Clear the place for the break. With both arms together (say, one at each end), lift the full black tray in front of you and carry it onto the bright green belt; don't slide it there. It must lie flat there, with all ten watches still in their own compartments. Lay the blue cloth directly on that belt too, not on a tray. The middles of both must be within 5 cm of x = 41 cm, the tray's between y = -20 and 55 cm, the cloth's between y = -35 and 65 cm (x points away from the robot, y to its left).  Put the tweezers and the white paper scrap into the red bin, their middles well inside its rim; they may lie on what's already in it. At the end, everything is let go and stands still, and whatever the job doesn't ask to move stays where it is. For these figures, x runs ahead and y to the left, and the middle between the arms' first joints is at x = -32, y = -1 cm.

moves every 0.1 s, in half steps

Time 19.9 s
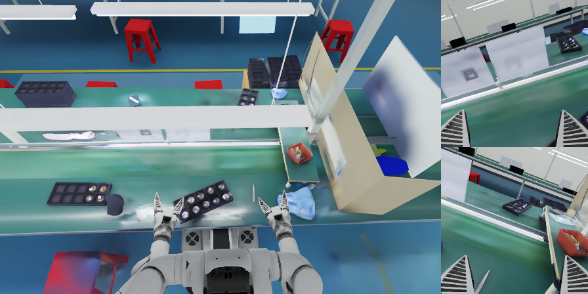C555 R569780375496538592593468517119e553743213 L440778372497537593595529492119e391717231

R521516507493494499500 L493514499496504510500
R541530516489490497500 L486528494493508521500
R549532522484486496500 L476546490486508525492
R549534522482482496500 L470558490479508524492e499502501
R551532523479480496500 L462562490473506515493e506512494
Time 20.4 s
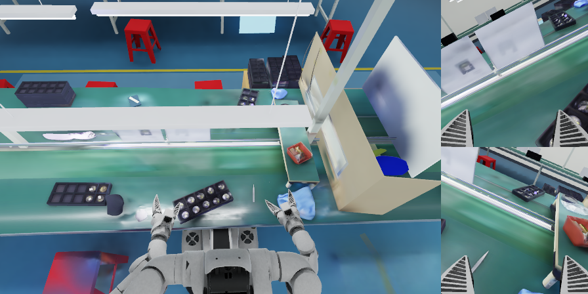C555 R580789377487551585589468533119e565758225 L435788370496547588589542482110e389716233

R551532523479480496500 L455556494473502510500
R532516519487486496500 L470536496482500507500
R537520517486486494500 L469536497482498501500
R549534513479480496500 L459548495476496496500
R535522513487488496500 L466530500484498498500
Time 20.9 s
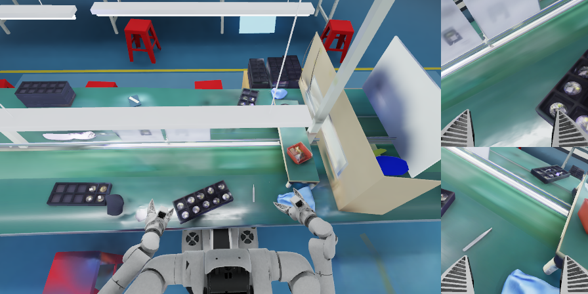C555 R591797380478564573582472550119e588766241 L426800368494563577588539474108e389719235

R537520514486486494500 L467526501484494496492
R547534510477480494500 L465542496477492491492e498536521
R541520513486488494500 L470522504487494496500
R538518513486486494500e576466540 L469520505489492494500
R547532510479480496500e594448553 L463536497480488489500
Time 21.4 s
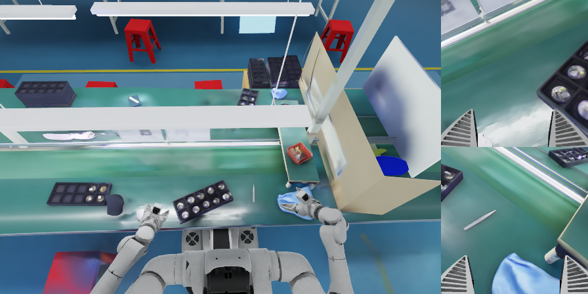C555 R600805381471576559574479564119e606762253 L420809367495575566593528474099e388725239

R565536512476478490500 L449540500477484489492e480512551
R562534515477478491500 L448538504477484489492e474496559
R554532514479478493500e574432570 L448540504476482490495
R556530515479480493500e569424570 L448538504479482490500
R558532510479480490500 L448536507479482490500e474466562
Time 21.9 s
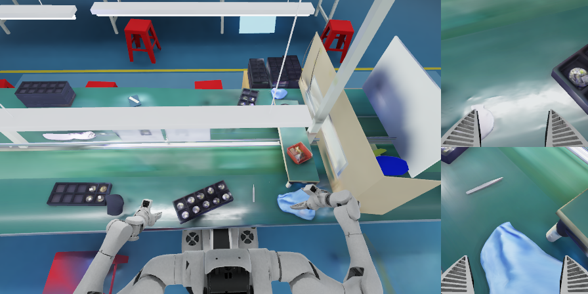C555 R614815383467587536560490579119e624747270 L409820365497588547598512485091e384727252

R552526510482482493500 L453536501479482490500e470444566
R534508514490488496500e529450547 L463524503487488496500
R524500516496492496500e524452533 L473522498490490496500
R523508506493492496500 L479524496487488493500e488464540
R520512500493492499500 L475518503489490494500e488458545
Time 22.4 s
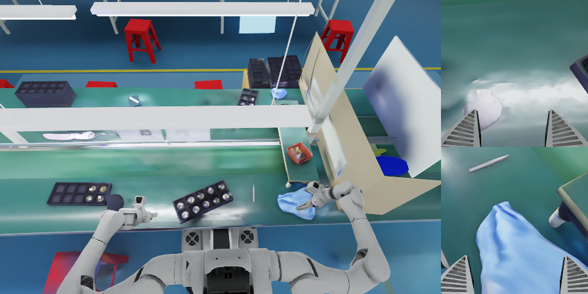C555 R621820383466591524552497585119e630737281 L402826365499593536600503495091e380718263

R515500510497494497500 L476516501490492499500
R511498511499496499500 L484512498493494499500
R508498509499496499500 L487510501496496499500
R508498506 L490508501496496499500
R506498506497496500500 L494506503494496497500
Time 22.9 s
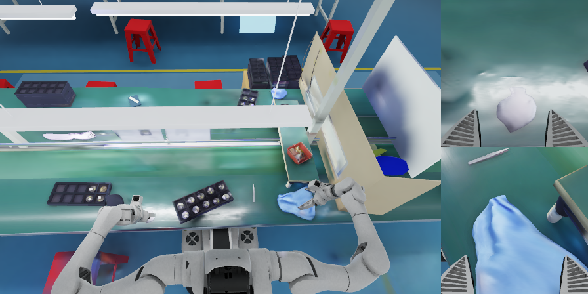C555 R624821384467592520549499587119e631735285 L399830364499596529600501500091e379714269

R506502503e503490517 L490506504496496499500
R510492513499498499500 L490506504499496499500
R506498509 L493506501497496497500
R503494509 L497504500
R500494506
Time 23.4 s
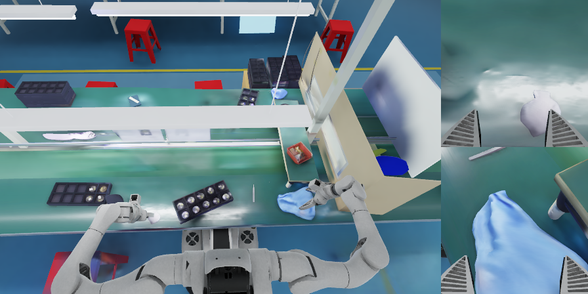C555 R625822385467593518548501587119e632733288 L396831364499596527600500502091e378713271

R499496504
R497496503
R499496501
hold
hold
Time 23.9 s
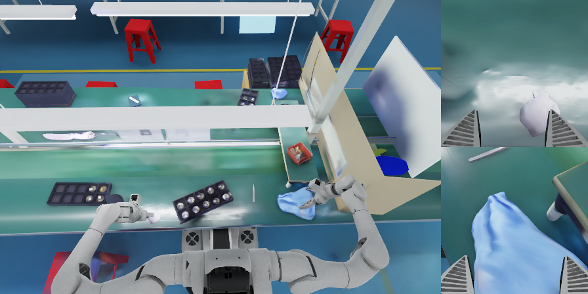C555 R625821385467593518548500588119e632733288 L397831364499596527600500502091e378713271

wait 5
R499504501 L504500501
R496506501500502500500 L508502500500502500500
R494508503500504500500 L508502500
R497506503 L506502500501504501500
R499508501500506500500 L504502501
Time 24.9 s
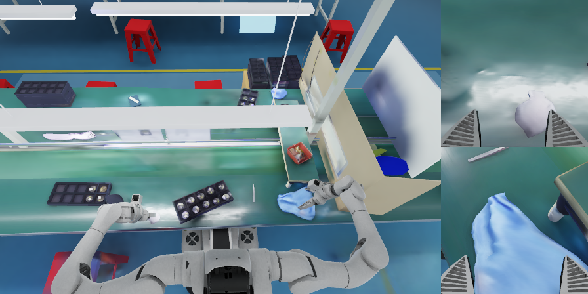C555 R624822385467593518549500587119e631734287 L399832365500596527600500501091e378713272

R496510501500506500500 L508502500500504500500
R494512500500506500500 L510504499
R499508499e496516496 L504500501500504503500
R499508499500506500500e496516496 L504500501
R497508503500506500500 L506502503501504501500e500514500
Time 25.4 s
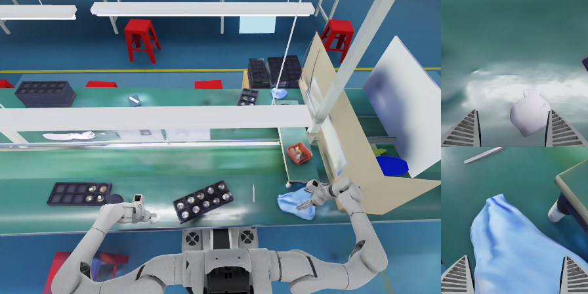C555 R623824385467592520553500585119e631736286 L401832364500596527600500499091e378713273

R497510503499506499500 L510502501500504500500e501516499
R500508500 L507500501
R499504504500506500500 L504498501501504501500
R497506503500506500500 L507502499
R494508503500506500500 L509504497499504501500
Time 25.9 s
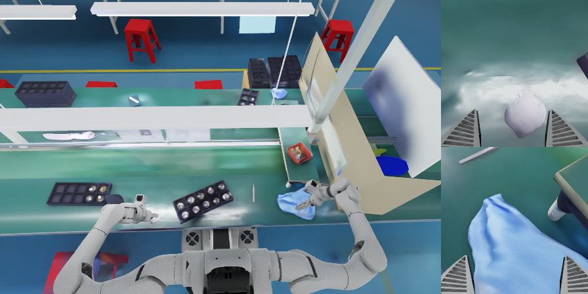C555 R622826386469593521556500583119e630737286 L403833364501596527600500496091e379715272

R499508501 L504504499
R499508501500506500500 L506502503500504500500
R497510500500506500500 L507504501
R496510499500506500500 L506504500501504501500
R499508499 L503502503e500512497
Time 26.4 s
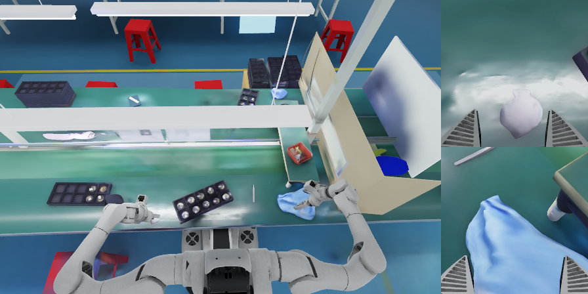C555 R621827386469593522558500581119e630738285 L405834364502596527600500493091e379715274

R500508500 L506504500
R503510500 L504504501501502501500
R501510501 L503506500500504503500
R503506503 L503506500
R501506504 L501504504
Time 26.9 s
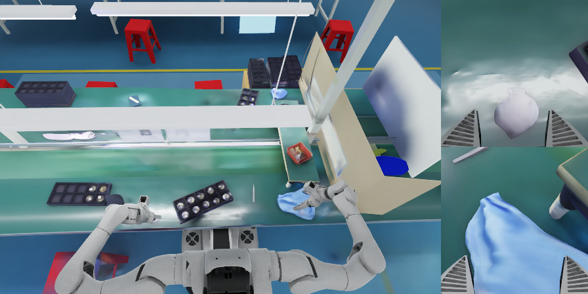C555 R621829385469593522559501581119e630739285 L406836364502596527600500492091e379716274

R501508504 L503506503500502500500
R501506504 L504506504
R503504503e494512500 L500504503e501514496
R503506503e494514500 L500504503501502501500e501516493
R500506506 L501506501
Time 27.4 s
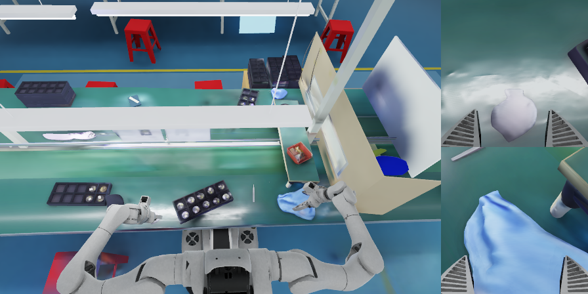C555 R620831386469593522559501581119e629740285 L408837364503596527600500491091e379718275

R501508504 L506508500501504501500
R503506503 L504504501
R504504504 L503504503
R504506504 L500508503
R504506504 L499510504
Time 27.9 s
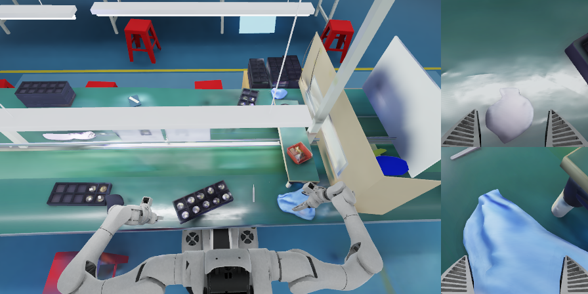C555 R620833386469592522559501581119e629741285 L409839364503596527599500489091e379719275

R504506504 L496510507
R504506504 L496508507
R504508504 L494504506e501516499
R504508504 L494502503e501518496
R503508503 L497502500
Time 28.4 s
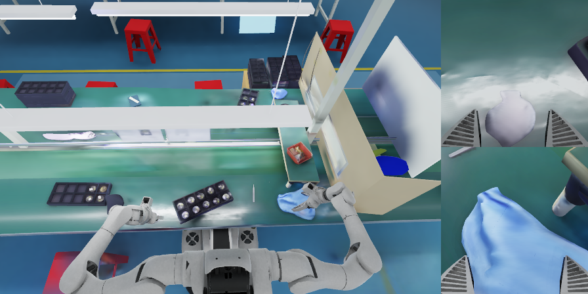C555 R620834386469592522559501581119e628742285 L409841365503596527599500489091e379720275

R503510503 L497504500
R504512501 L496504499
R504510501 L497502500
R500500500 L500500500
R500500500
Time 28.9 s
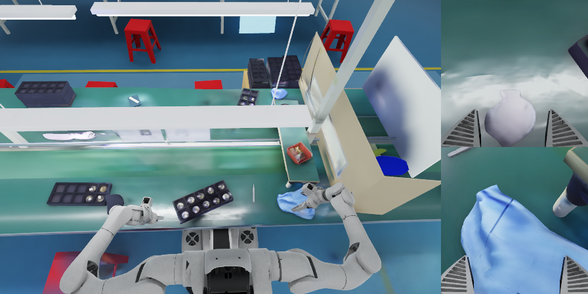C555 R620835386469592522559500581119e628742285 L409841365503596527599500489091e379721275

hold
R504504499
R504504499
R504504499
R504504499
R504502499
